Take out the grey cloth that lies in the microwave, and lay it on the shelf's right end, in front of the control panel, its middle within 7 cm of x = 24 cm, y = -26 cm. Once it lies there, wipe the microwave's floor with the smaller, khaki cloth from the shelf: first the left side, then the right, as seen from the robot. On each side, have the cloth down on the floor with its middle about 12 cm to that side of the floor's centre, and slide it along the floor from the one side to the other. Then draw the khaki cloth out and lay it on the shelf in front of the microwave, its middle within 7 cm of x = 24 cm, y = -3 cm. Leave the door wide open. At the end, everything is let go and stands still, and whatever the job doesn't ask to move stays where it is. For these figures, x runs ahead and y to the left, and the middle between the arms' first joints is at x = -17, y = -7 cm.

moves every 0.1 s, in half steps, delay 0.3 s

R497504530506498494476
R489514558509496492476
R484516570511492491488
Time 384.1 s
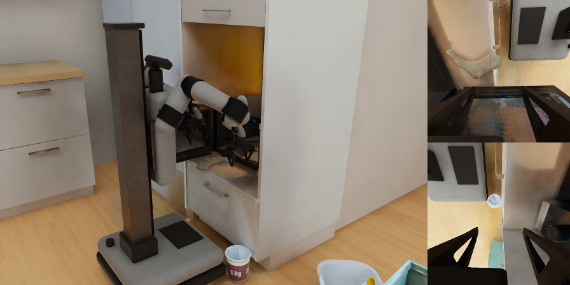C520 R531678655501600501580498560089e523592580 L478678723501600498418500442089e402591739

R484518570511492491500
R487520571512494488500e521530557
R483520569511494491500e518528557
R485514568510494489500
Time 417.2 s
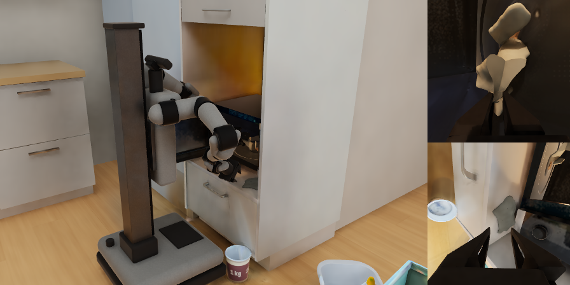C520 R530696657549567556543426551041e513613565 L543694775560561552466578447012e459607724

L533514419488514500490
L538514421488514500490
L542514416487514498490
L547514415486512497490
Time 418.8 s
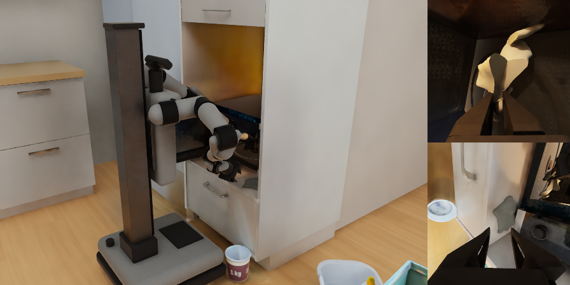C520 R530696657549567556543426551041e513613565 L569694743574561528465571438012e468611715

L512512486493502500490
L512512486495502499490
L513512483495504499490
L512514481495504499490
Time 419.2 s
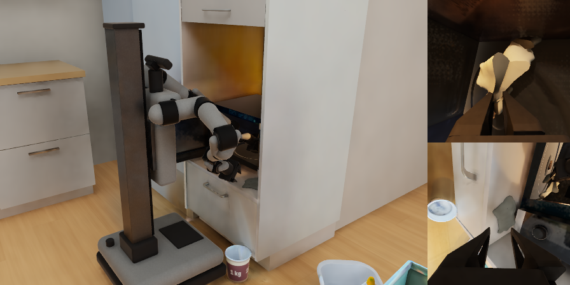C520 R530696657549567556543426551041e513613565 L573694744576560527467570436012e471613712

L513512483495504499490
L511512479495504499490
L505512478496504500490
L503512477496504500490
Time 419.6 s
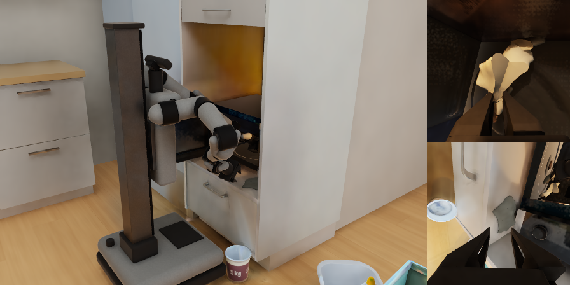C520 R530696657549567556543426551041e513613565 L575694745576559527469570436012e473615709

L503510477496504500490
L504510479496504500490
L504510479
L504510479
L503508482
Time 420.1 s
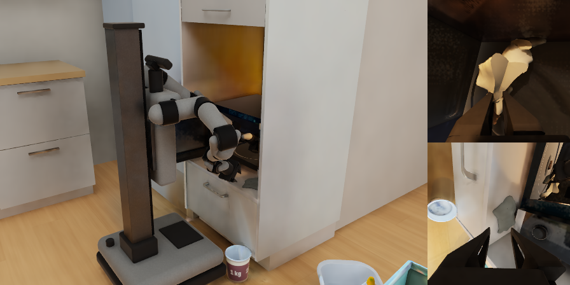C520 R530696657549567556543426551041e513613565 L575694746576558527469570435012e473615708

L503508482
L477498470498506508490
L452486459498508515490
L439476465499508517490
L436472483500506516490
L431472498504502518490
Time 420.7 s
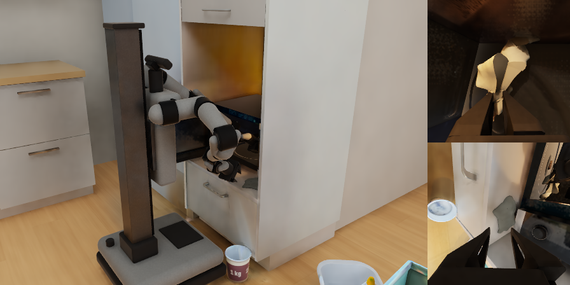C520 R530696657549567556543426551041e513613565 L572694742575561524466568435012e471612712

L430472508507498519490
L432476499504500518490
L433484494503500520490
L430490493501498521490
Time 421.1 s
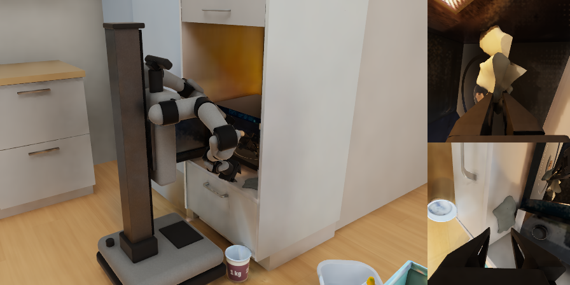C520 R530696657549567556543426551041e513613565 L559692733567572518452560436012e463601721

L430492493500498523490
L429494492500498523490
L431494491500500523490
L432506488497498525490
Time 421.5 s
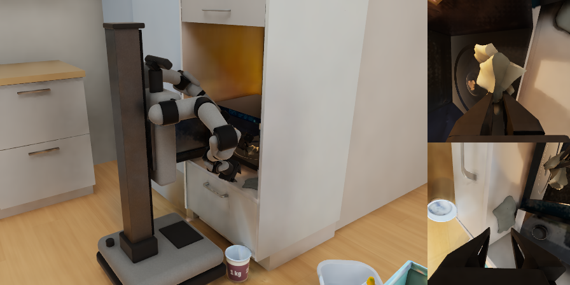C520 R530696657549567556543426551041e513613565 L545691728555581517444552436012e458592723

L434518488496496528490
L448520492496496524490
L460528492495496522490
L469534491495496522490
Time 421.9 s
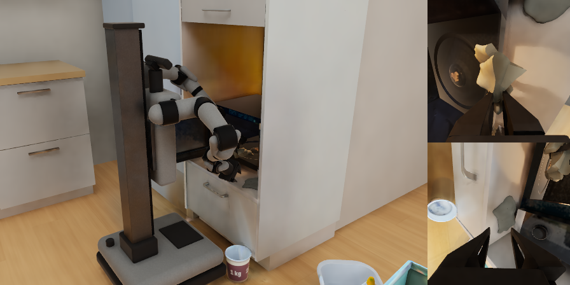C520 R530696657549567556543426551041e513613565 L531692724540591515435539434012e455586724

L473538491495496519490
L480524498498498513490
L490522506500498507490
L497522511
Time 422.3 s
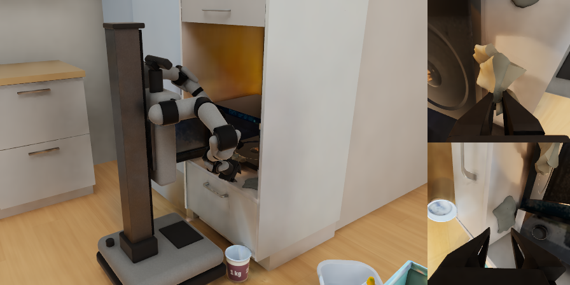C520 R530696657549567556543426551041e513613565 L523699720525596510432525432012e457587723

L497524511500498504490
L499520505
L497514507
L494514506
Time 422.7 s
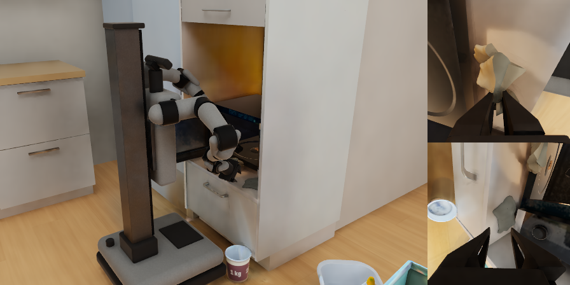C520 R530696657549567556543426551041e513613565 L521704720520598509431520430012e458590723

L495516510
L496518512502498503490
L495516510
L497512507
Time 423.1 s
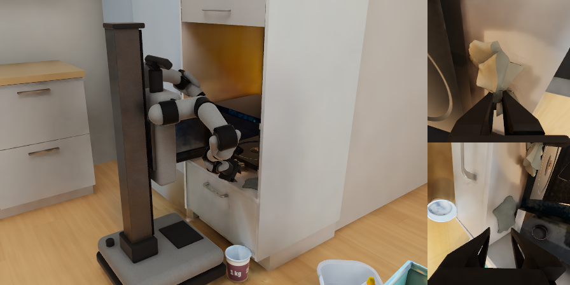C520 R530696657549567556543426551041e513613565 L521706719519598508431519431012e459592722

L495514508
L495512508
L491512505
L491510505
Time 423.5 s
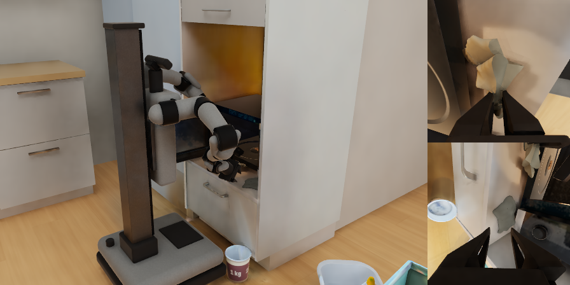C520 R530696657549567556543426551041e513613565 L522707720519598509431519430012e460593722

L491510505
L491510505
L490508506
L491508508
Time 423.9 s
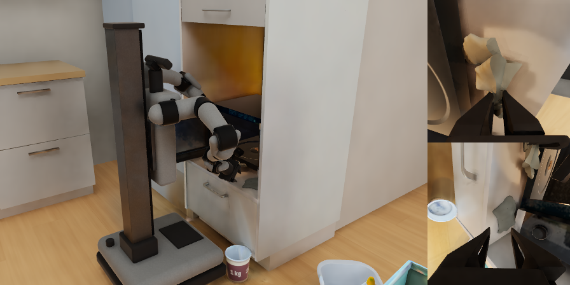C520 R530696657549567556543426551041e513613565 L522708720519598509431520430012e460594722

L491508505
L491508505499500503540
L491508508499500503540
L492506510501498502540
L504498507502498499529
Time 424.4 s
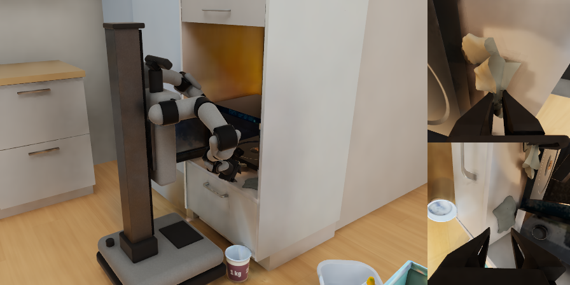C520 R530696657549567556543426551041e513613565 L522708720518598509431519430016e460594722

L504496507502500499516
L503496505500500500507
L501496502
L501500502
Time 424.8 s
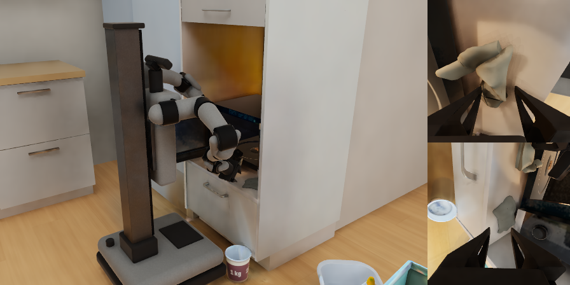C520 R530696657549567556543426551041e513613565 L520710720517598508431518430066e460595722

hold
L500466500
L498436497
L495416496
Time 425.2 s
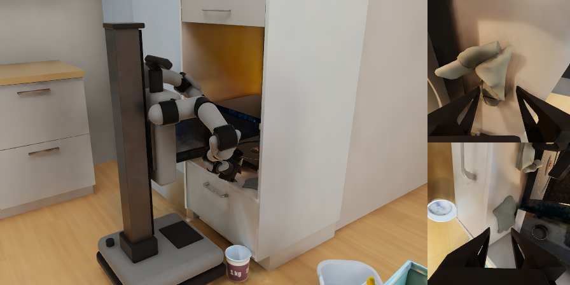C520 R530696657549567556543426551041e513613565 L520710720517598509431518430069e460594722

L491418496
L477424488
L472428482
L481456488
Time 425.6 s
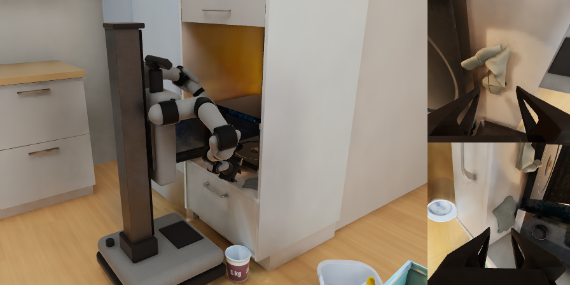C520 R530696657549567556543426551041e513613565 L520698719517598508430518430069e457585722

L496484500
L499498505
hold
hold
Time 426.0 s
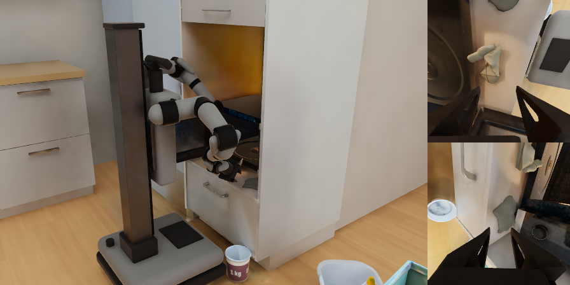C520 R530696657549567556543426551041e513613565 L516687716516598508430517431069e452576722

hold
hold
hold
hold
hold
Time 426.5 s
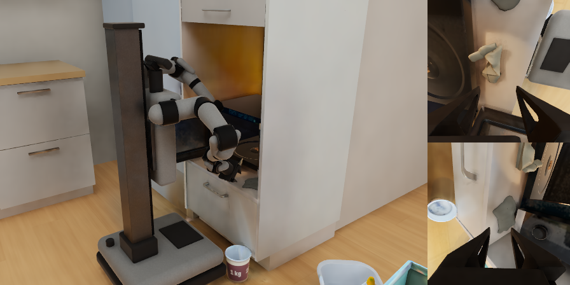C520 R530696657549567556543426551041e513613565 L516687717517598508430518430069e452576722

hold
hold
hold
hold
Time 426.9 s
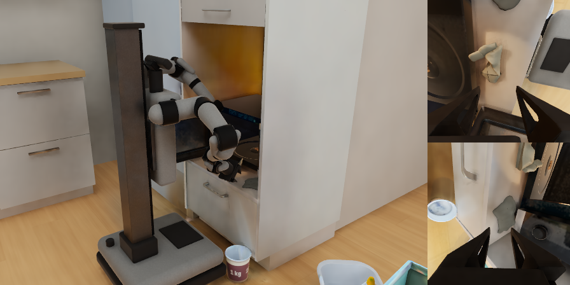C520 R530696657549567556543426551041e513613565 L516687717517598508431518430069e452576722

hold
hold
hold
hold
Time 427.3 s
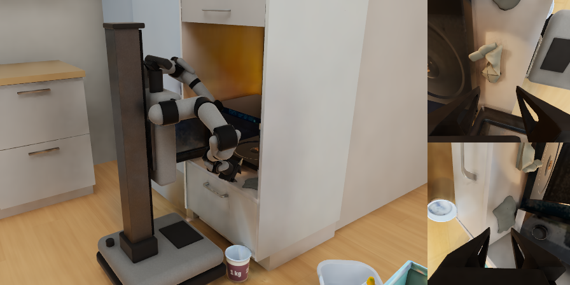C520 R530696657549567556543426551041e513613565 L516687717517598508431518430069e452576722

done
